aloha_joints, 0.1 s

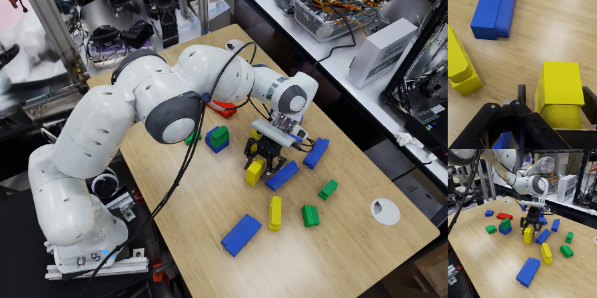R joints 8 41 2 -89 -16 88 -16, 509 8 59, -61 -37 -70, -51 86 0, 60. Camera 244 -407 978, 19 50 -85, 94 -35 0
[0.131, 0.715, 0.034, -1.553, -0.279, 1.538, -0.284, 0.68]

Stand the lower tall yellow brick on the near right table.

[0.126, 0.718, 0.041, -1.547, -0.277, 1.537, -0.281, 0.68]
